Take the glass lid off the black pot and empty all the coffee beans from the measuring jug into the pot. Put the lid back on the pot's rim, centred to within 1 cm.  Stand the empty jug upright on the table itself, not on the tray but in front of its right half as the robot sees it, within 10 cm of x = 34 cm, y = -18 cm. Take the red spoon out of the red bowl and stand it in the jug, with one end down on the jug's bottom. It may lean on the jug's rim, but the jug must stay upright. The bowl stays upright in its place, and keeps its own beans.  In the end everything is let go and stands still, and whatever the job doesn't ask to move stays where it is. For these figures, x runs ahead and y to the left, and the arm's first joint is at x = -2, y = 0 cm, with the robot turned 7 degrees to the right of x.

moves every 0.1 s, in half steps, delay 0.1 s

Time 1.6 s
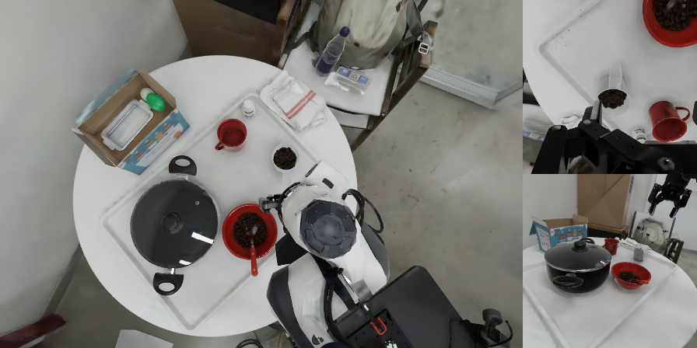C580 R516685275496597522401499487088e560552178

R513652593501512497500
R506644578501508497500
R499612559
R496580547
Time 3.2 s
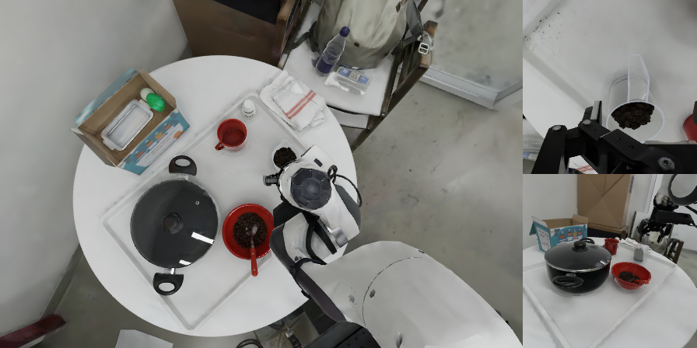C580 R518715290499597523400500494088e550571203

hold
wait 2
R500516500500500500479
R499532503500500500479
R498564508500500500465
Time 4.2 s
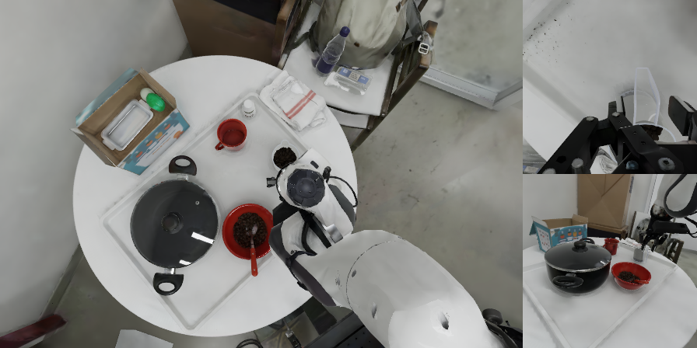C580 R519726290500598520400501494049e548578208

R492522517505500504500
R492504514505500504500
R495496510
R495496508
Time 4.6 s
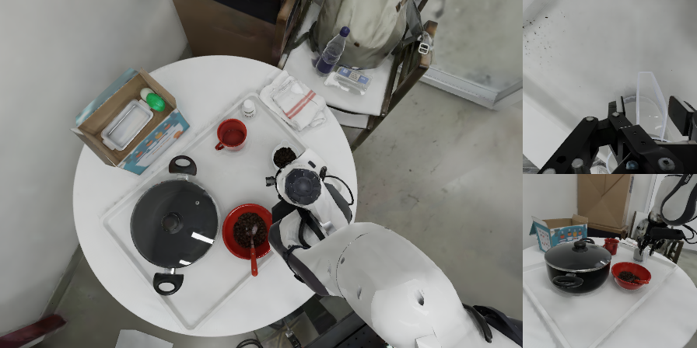C580 R519731292500598521400501494050e546582211

R496498505
R497500502
hold
hold
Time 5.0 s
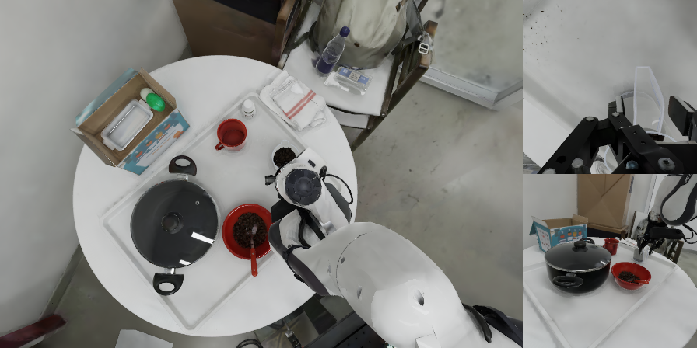C580 R518730293499597522400500494050e546582211

hold
hold
hold
hold
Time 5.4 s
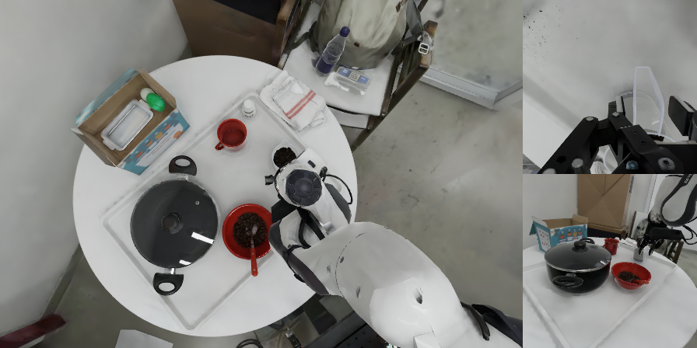C580 R518731293499597523400500494050e546583211

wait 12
R500496500500500500460
R500496500500500500460
R500498500500500500460
R501498497500500500463
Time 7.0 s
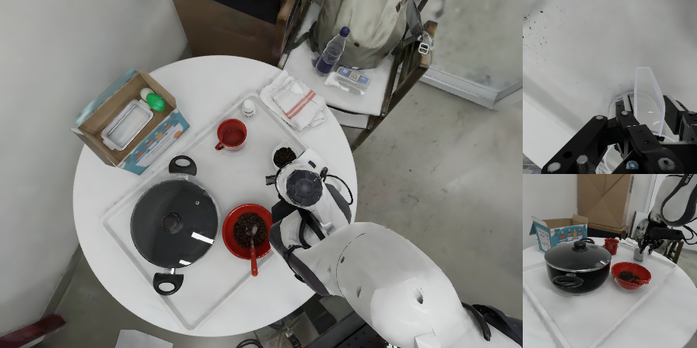C580 R518731293499597523400500494032e546583211

R501500497500500500473
R500500500500500500475
R500500500500500500475
R500500500500500500475
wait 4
R501484497
R500466493498500501490
R501426494498498501490
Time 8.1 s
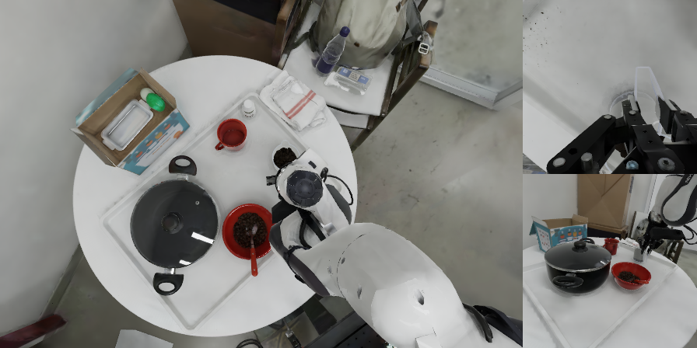C580 R518730292498597523400500494025e547581211

R501390494
R518384480499470498490
R536390464499444498490
R555428445498422497490
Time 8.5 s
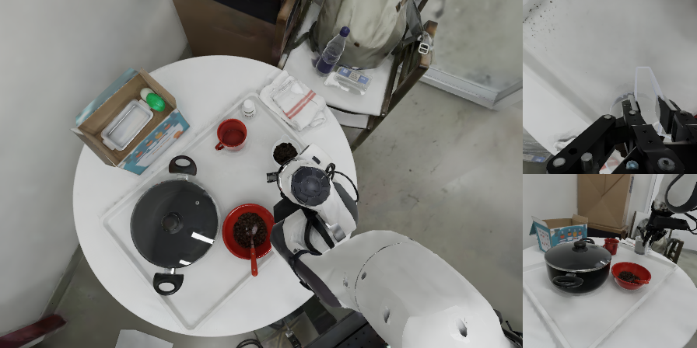C580 R518718293496597524401499488025e552574206

R570460438498410497490
R572486437498404497490
R565498441499402498490
R558500446502402499490
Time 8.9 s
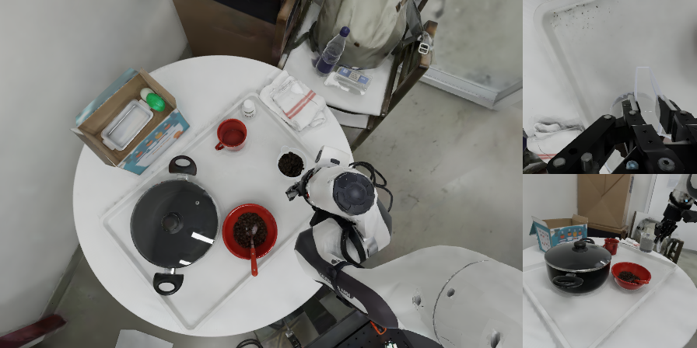C580 R528711284487597519414499449025e568567202

R553496449502400499490
R552494451502400499490
R552494454503400501490
R551496457502402503490
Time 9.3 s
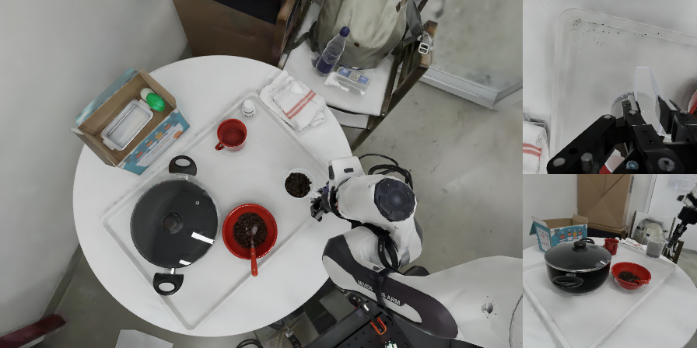C580 R538712275481598511448499414025e585566200

R549498458502402503490
R549498461502402503490
R548498464503402505490
R547496466503402505490
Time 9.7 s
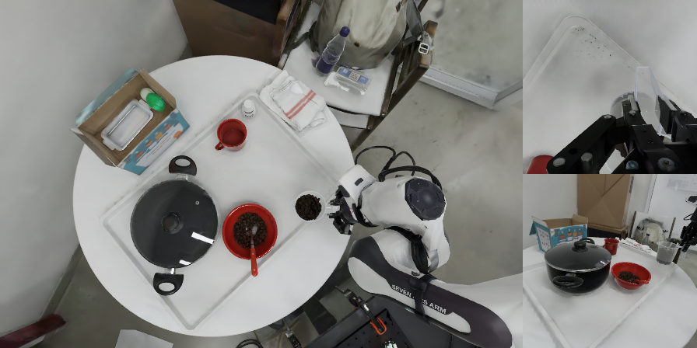C580 R547712266479598500494499400025e598566195

R548496468501402506490
R550508471502402503490
R553522475502404503490
R534560491502432503490
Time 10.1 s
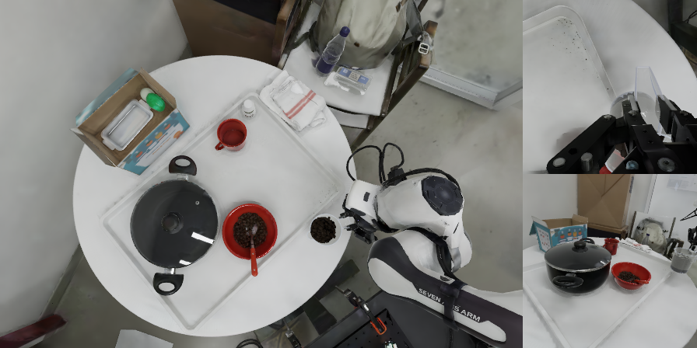C580 R556713258481598489542498409025e606568192

R513592506503458505490
R500598519503478505490
R491596527503488505490
R487572532503492505490
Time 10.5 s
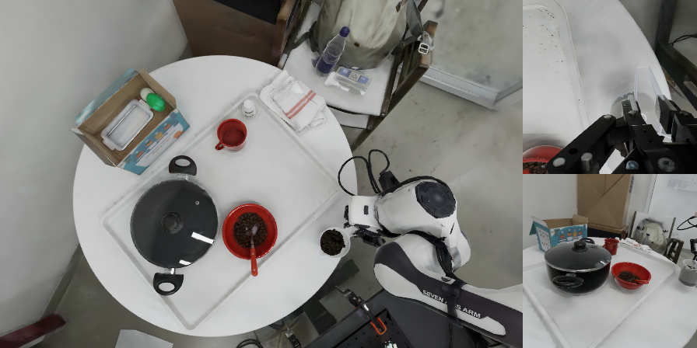C580 R561723253484598485560498420025e611573195

R489554535505496504490
R492536533505496504490
R494526532
R495516526
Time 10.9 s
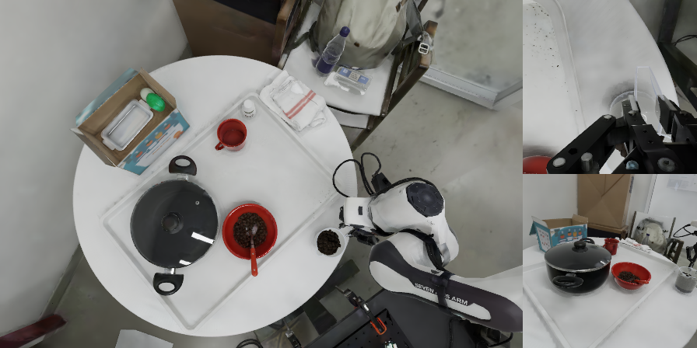C580 R560730254483597484562498422025e612579200

R496508524
R496506524
R496506524
R496506524
R496506524
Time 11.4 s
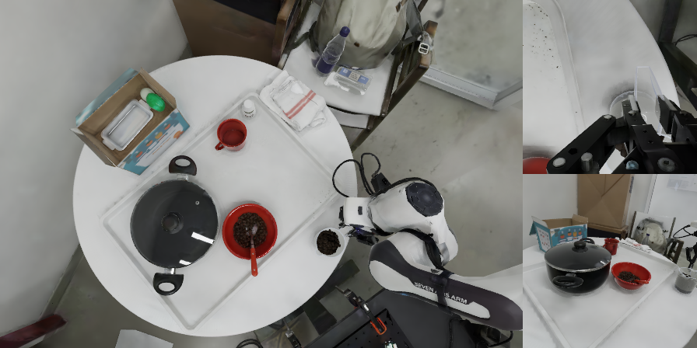C580 R560731254483597484562498422025e612580201

R496506521
R498506515
R498506508
R500504504
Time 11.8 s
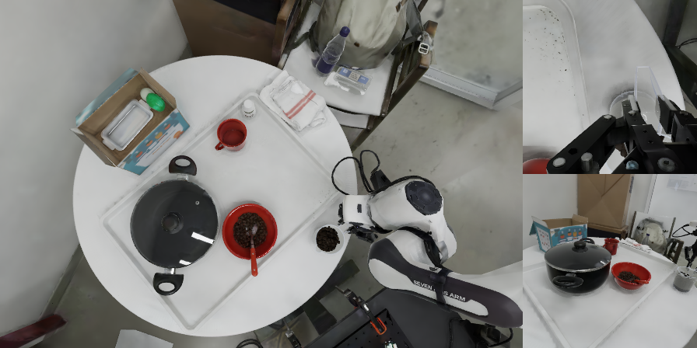C580 R560731256482597486563500422025e612581201

hold
hold
R500502500498500501518
R500502500498500501518
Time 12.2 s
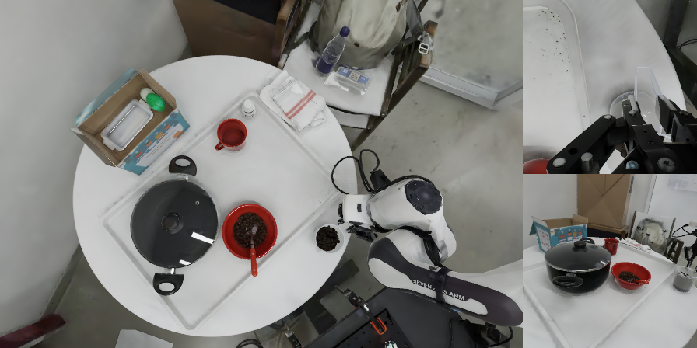C580 R560731256482597486563500422025e612581202

R500502500498500501518
R499500498497500499510
R500498496
R501496494
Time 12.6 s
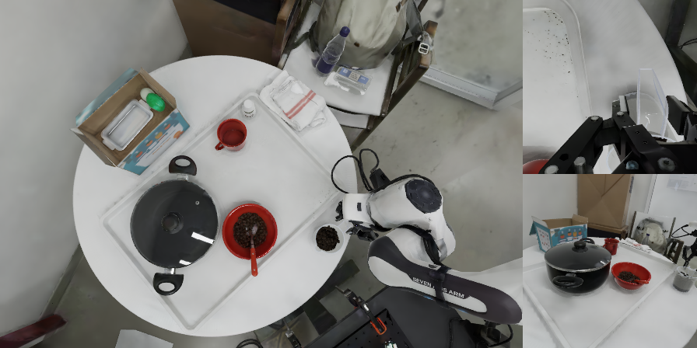C580 R559732257482597486563501422043e613582202

R502496496
R502496496
R502496496
R502496496
R501496497
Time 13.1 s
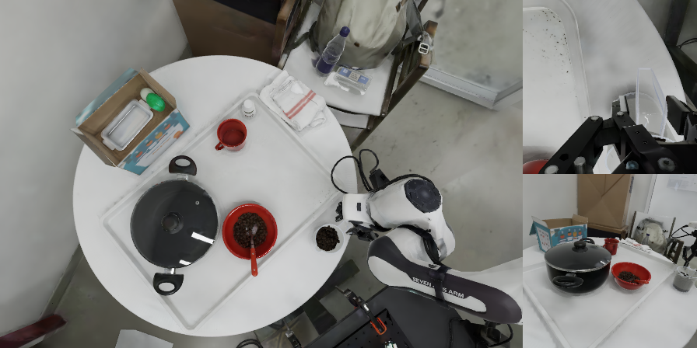C580 R560732257482597485563500422043e613582202

R502496499
R503480501500502500506
R505466504502502499506
R505428509502504499526
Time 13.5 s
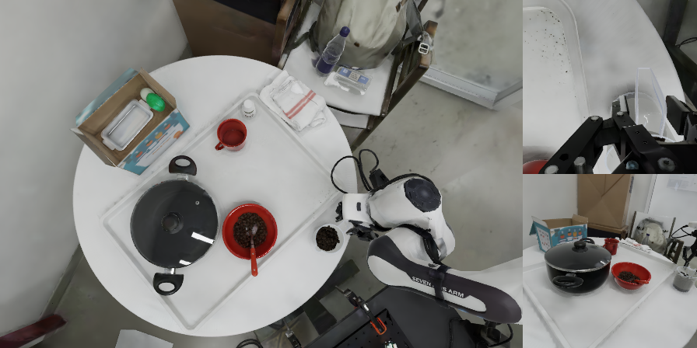C580 R559732257482597485563500422046e612581202

R508394509502504499521
R468378501501520497525
R430374489501536494516
R388386475499550491512
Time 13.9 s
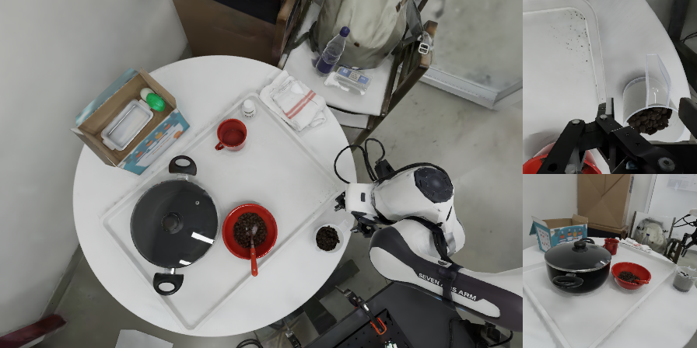C580 R556718261480597487558501419071e610574197

R366396469498560489500
R358408472499566487508
R356414480501570486500
R353428487503572486508
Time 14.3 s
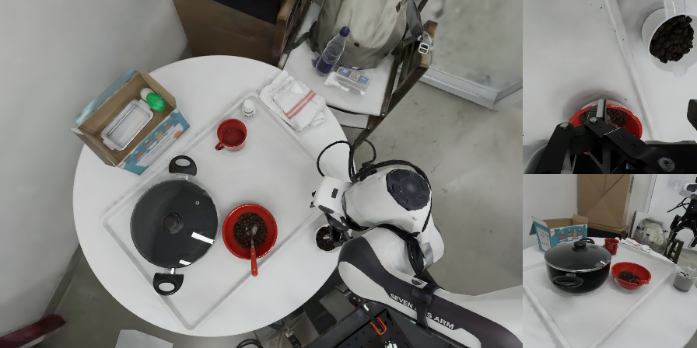C580 R533702258479597489534497406082e597564192

R352436492505572485500
R348452497506574487500
R343460505507574489500
R340476514506574491500
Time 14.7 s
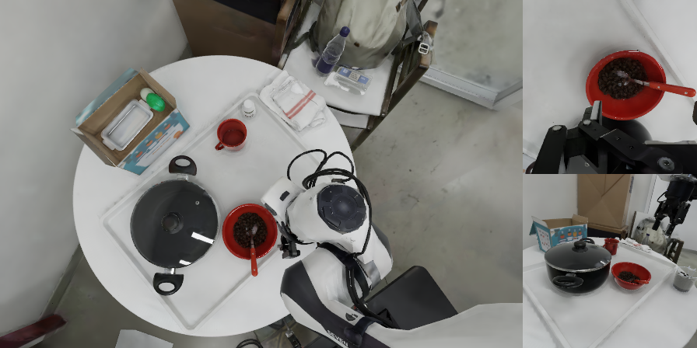C580 R507693254482598495501495400088e580557190

R336486519505574492500
R335502521505572492500
R333514523503572493500
R330528522500570493500
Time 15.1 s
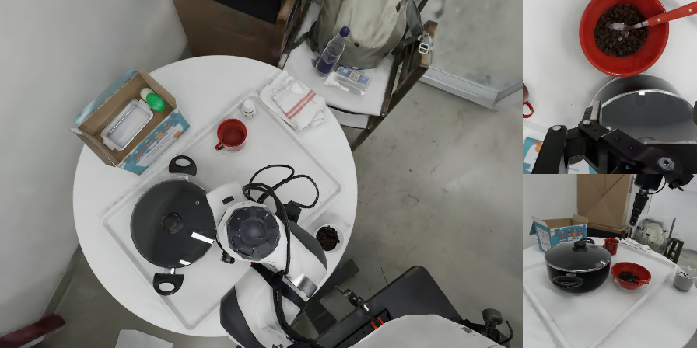C580 R479689253486599503467498406088e563558191

R330536525499570494500
R341542527499566494500
R355544531499562494500
R393542533499548494500
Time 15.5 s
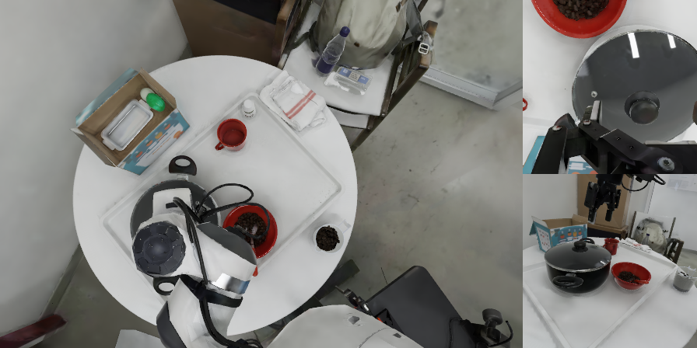C580 R453690252489599506438498421088e548565196

R426540536499536494500
R465534538501524494500
R490530537502516496500
R505526532502510496500
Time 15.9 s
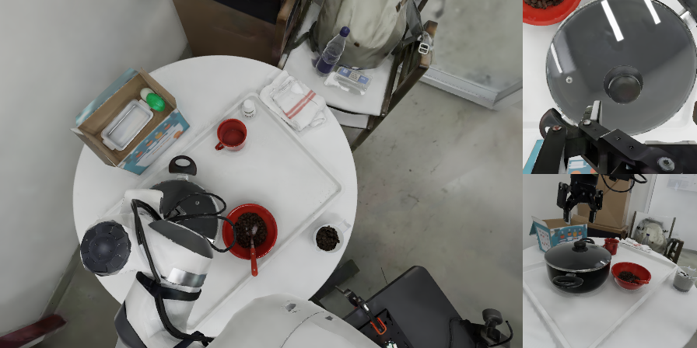C580 R440692252491599506427498432088e538572198

R511524526502508496500
R512522523504508495500
R513522520504506495500
R509520515502504496500
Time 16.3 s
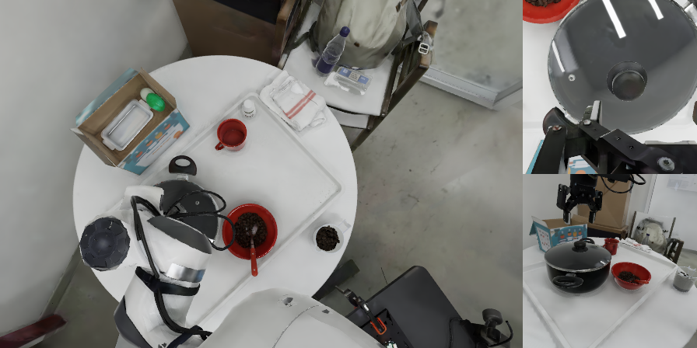C580 R440693254492599507425499433088e538573199

R504514510
R500506504
hold
hold
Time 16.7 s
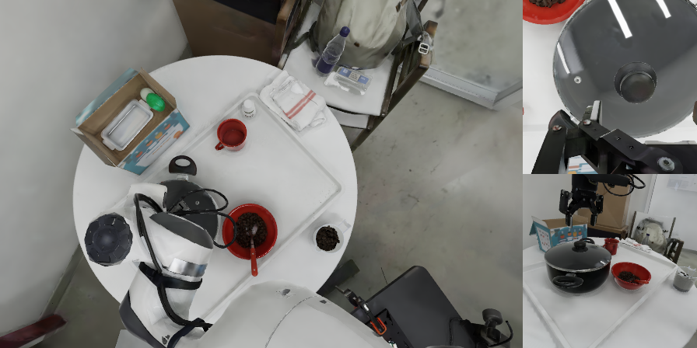C580 R441696256493599508424500435088e537575201

hold
hold
hold
hold
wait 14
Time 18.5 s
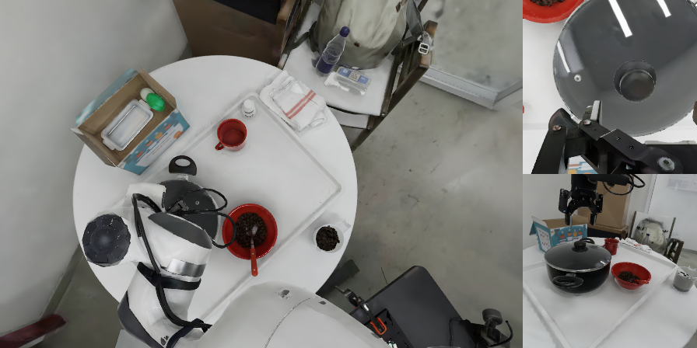C580 R440695256493599508424500434088e537575200

hold
hold
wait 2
R498510501500500500493
R497520502500500500493
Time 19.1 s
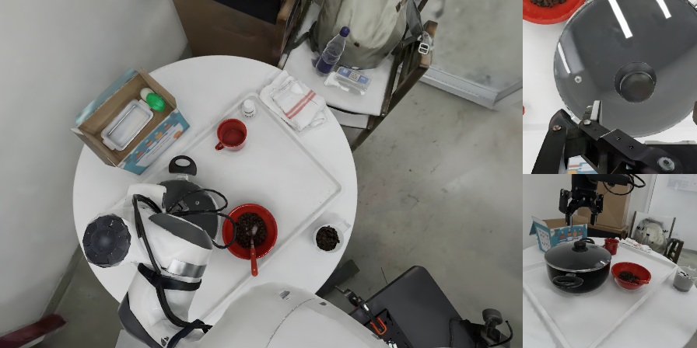C580 R441695256493599508425500434087e537575200

R494546506500500500481
R488572507498500501486
R482584509499500503488
R474588511
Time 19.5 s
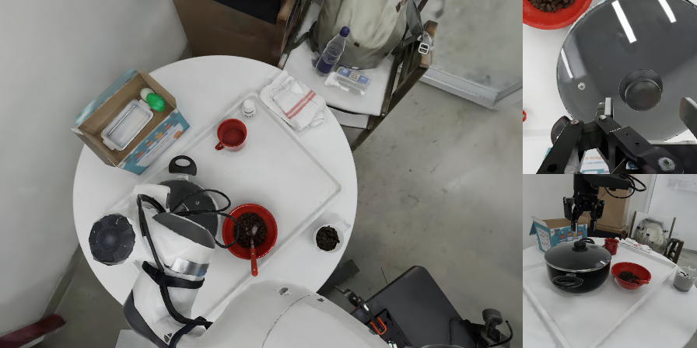C580 R443699256495600507425501434068e536576201

R471574513
R467560515
R469538514
R469524514
